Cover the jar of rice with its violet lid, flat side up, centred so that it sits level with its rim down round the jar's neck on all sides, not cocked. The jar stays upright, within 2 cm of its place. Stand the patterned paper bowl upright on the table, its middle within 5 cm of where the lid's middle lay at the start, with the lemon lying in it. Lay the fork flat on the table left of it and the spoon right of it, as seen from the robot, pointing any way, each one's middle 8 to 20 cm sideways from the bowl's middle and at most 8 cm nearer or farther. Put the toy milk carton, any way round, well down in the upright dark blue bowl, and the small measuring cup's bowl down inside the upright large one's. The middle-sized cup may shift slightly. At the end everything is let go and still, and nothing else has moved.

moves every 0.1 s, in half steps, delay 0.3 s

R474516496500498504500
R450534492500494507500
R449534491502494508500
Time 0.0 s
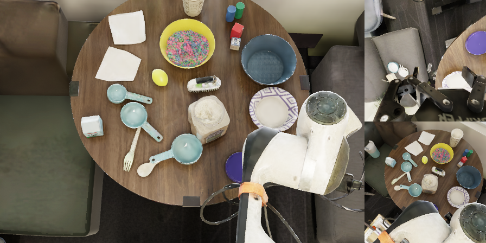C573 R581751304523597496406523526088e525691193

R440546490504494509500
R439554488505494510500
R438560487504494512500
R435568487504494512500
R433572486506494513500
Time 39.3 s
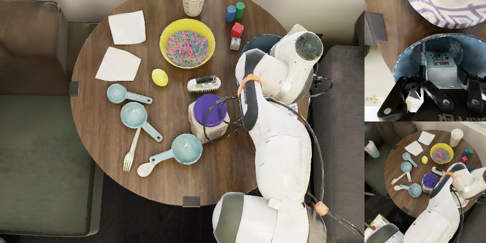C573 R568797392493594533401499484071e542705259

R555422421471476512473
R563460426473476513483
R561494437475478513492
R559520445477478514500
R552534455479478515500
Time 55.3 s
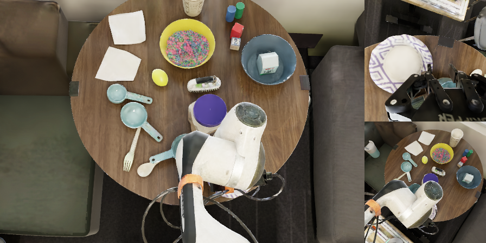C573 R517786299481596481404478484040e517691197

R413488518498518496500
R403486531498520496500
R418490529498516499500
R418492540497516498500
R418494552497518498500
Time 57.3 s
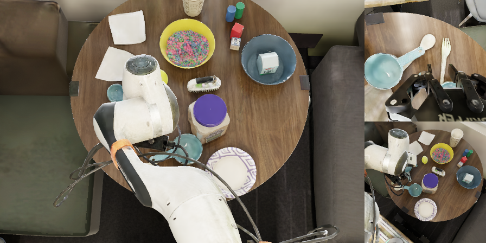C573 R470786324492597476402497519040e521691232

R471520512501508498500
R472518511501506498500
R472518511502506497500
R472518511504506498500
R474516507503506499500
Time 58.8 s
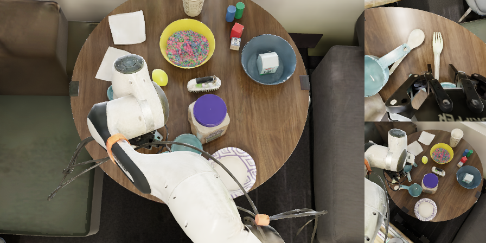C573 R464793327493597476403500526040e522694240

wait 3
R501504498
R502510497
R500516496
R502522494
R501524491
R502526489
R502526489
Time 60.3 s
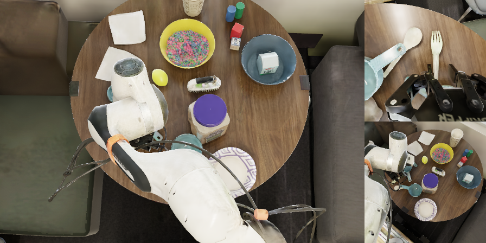C573 R463797327493597476403499526040e522695242

R503522488
R503524488
R503522488
R505522489
R505522489
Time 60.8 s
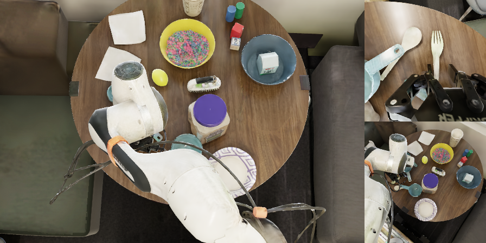C573 R462800326493597476403499526040e522695243

R505520489
R504518490
R505516492
R505516492
R507516493
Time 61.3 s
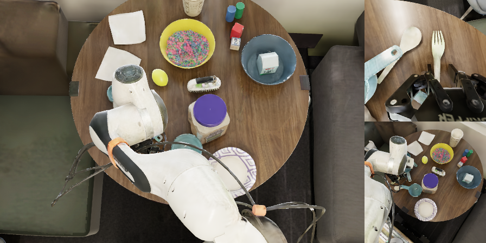C573 R462803325493597476403499526040e522695243

R507516493
R507516493
R505516492
R504512493501500498460
R500500500500500500460
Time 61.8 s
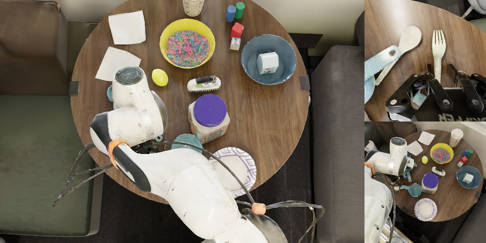C573 R462805325493597476403499526040e522696244

R500500500500500500463
R501502498500500500473
R501502498500500500483
R502502497500500500485
R502502497500500500485
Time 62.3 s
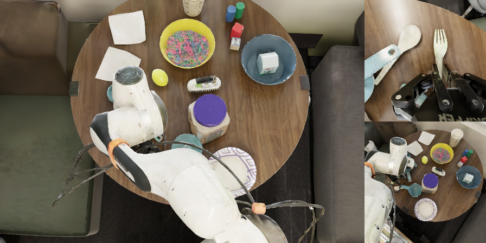C573 R462805326493597476403499526015e522696244

R503502483500504500485
R504502472500508500490
R503500457500512500490
R505500444500514500490
R508498434500516500490
R510496431500518500490
R512484444500514500490
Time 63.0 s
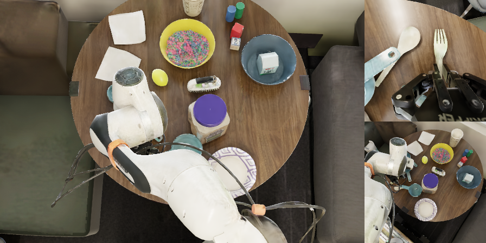C573 R462805325492597477404499528015e522695243

R512472455500512500490
R509460470502508501490
R508452476501506503490
R509448478
R509446478
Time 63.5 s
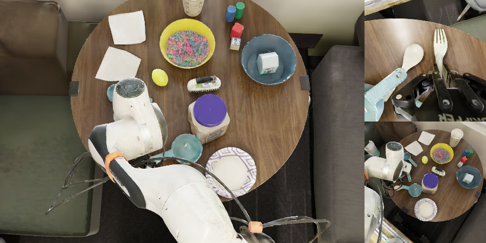C573 R462803318491597477406500535015e520692235

R510438480
R509430482
R509408482496498502490
R509390482496496502490
R518404476500480504490
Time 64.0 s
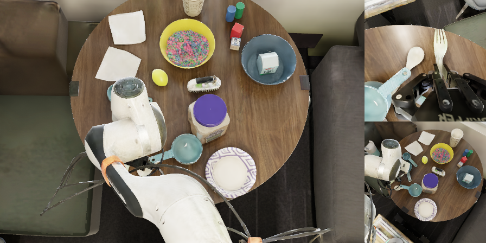C573 R462795317491597479407500536015e519691228

R524426470503464507490
R531452463505454508490
R534468458505448508490
R538476455505446508490
R540482452504444505490
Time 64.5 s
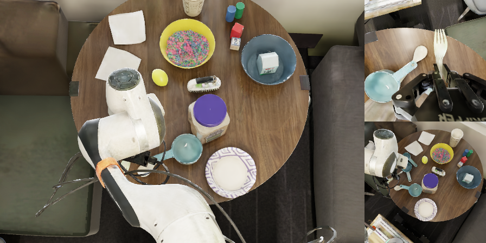C573 R465781316495598481403499524015e518690222

R541484450504444505490
R542486448505444503490
R545492448505444503490
R546496449503442502490
R548504450504442500490
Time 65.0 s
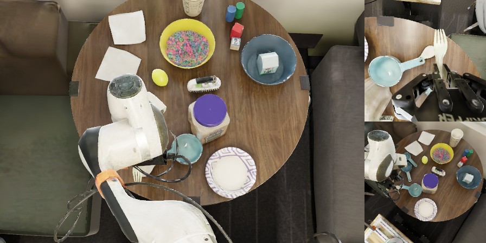C573 R470778312498599483400497494015e517689215

R548510454504442500490
R548516457506442499490
R547520463507442497490
R545524467507442497490
R541528469507442497490
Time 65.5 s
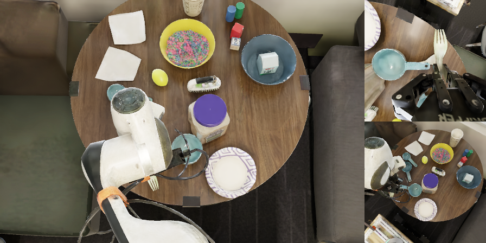C573 R476778306503599485408497460015e516689206

R540530471504442498490
R539530472504442498490
R538532474504442498490
R537532476504440498490
R537534476502440497490
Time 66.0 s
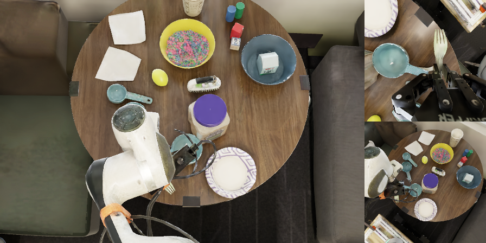C573 R481783302510599489427499431015e517690200

R535534477502442497490
R534534476502442497490
R534532476500442496490
R534532476500442496490
R533532478499442494490
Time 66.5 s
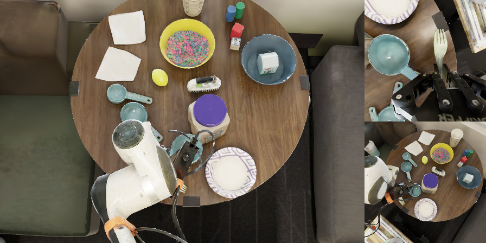C573 R486789299515599493456501410015e519690196

R534534479499442494490
R532534480497442493490
R527524484500458496490
R523522486499464497490
R519520488499468497490
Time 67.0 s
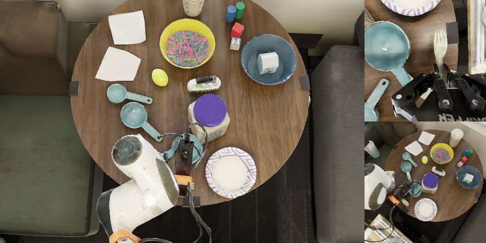C573 R490797295522598498492500400015e520691193

R518520490499468497490
R517518492499474497490
R514518492500482500490
R512518496501488503490
R511518497501492503490
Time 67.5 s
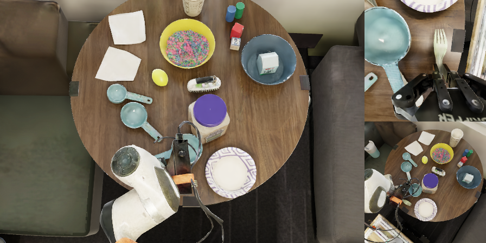C573 R492801294525597501509498400015e521691192

R511520497501494503490
R511516497
R509512496
R508506498
R508504498
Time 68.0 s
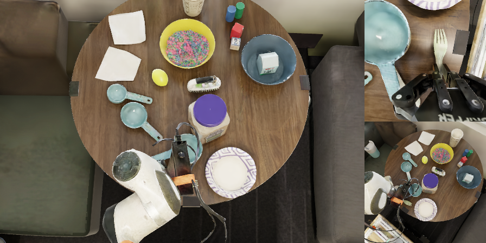C573 R492803294525597502514498401015e521691192

R507504500
R507504500
R506504499
R504502498
hold
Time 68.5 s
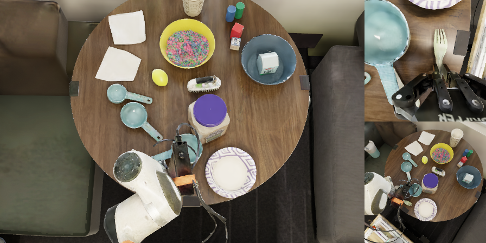C573 R493804294525597502514498401015e521691193

hold
hold
hold
hold
hold
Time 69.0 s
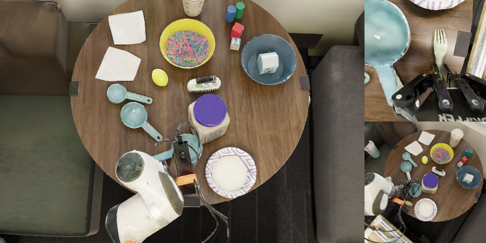C573 R493805294524597502516498401015e522691192

hold
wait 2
R500500500500500500514
R500500500500500500514
R500500500500500500514
R500498500500500500506
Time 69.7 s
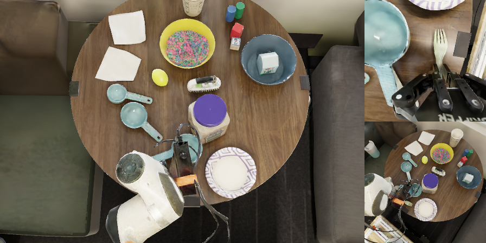C573 R493805293524597503516499401015e522691192

hold
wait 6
R488454500
R477410499
R462382500497488501534
R450374501497476505534
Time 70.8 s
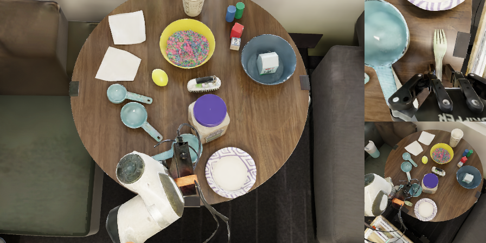C573 R493804293524597503516499401030e522691191

R433408512495466508531
R421446524492458509521
R438480520489468507512
R437506524487468506500
R439520530489470507500
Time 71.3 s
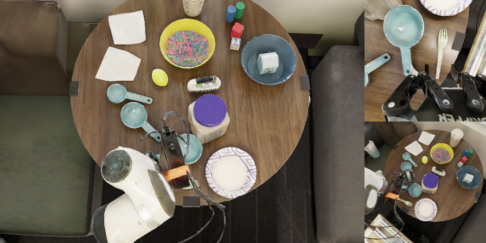C573 R486786296522597509529502404055e524692187

R435522535491470506500
R446520530491478506500
R458524525492484505500
R469528523495486504500
R476530520496488502500
